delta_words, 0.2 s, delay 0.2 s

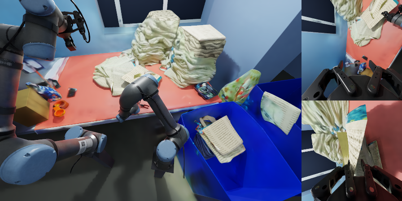R -119 887 916, 26 31 91, -18 94 -27, 38. L -418 285 646, -30 64 70, 26 76 -59, 87. Camera 980, 0 78 63, 100 0 0

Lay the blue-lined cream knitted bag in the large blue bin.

R right 1 up 90 near 12 tipaway 7 ccw 1 tipright 6 close 38 L right 0 tipaway 0 open 1
